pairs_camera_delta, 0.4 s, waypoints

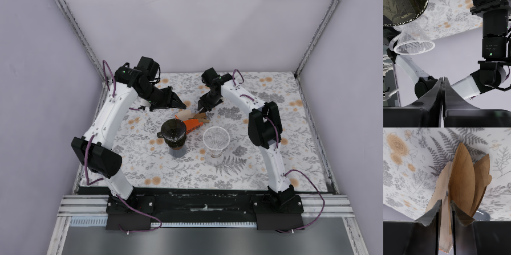R 49 -88 1028, -19 29 94, 57 81 -14, 13. L -37 -77 783, 60 33 73, 16 -94 29, 0. Camera 947, -4 -50 -86

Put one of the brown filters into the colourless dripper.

R: position x=+0 y=+7 z=+12 rotation rx=-0.4 ry=+1.1 rz=-0.3 grip=-13 | L: position x=+0 y=+0 z=+0
